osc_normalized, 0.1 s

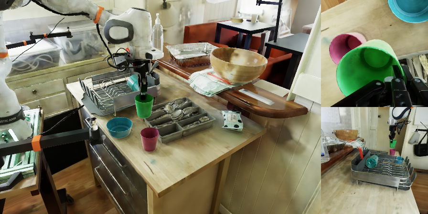R 567 -242 203, -4 -11 -99, 16 98 -11, 3. Camera 314 -1074 684, 32 79 -52, 93 -37 1

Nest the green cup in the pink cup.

[0.005, -0.016, -0.003, -0.003, 0.000, -0.013, 1.00]
